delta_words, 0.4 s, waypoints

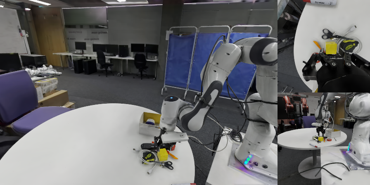R 175 612 621, 0 100 0, -99 0 -17, 66. Camera 681, 1 37 93, 100 -4 0

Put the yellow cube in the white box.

R left 5 down 32 away 3 ccw 2 close 1
